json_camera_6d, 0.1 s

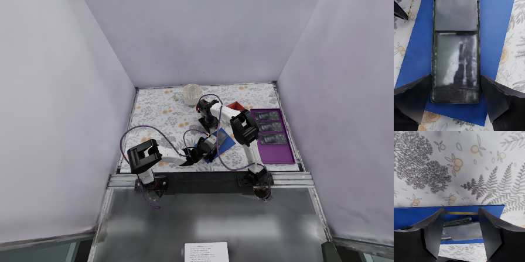R 100 -9 1054, 0 38 92, 82 -53 21, 52. L 81 120 991, 56 -27 79, 76 54 -35, 76. Camera 952, -6 -48 -87
{"right": {"position": [0.100, -0.009, 1.054], "rotation": [-0.571, -0.759, 0.314, 0.821, -0.529, 0.214], "gripper": 0.052}, "left": {"position": [0.081, 0.120, 0.991], "rotation": [0.332, -0.794, -0.509, 0.761, 0.544, -0.353], "gripper": 0.076}}

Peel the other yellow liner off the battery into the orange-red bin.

{"right": {"position": [0.103, -0.020, 1.042], "rotation": [-0.572, -0.759, 0.312, 0.820, -0.531, 0.213], "gripper": 0.047}, "left": {"position": [0.079, 0.122, 0.991], "rotation": [0.351, -0.799, -0.489, 0.760, 0.548, -0.349], "gripper": 0.058}}
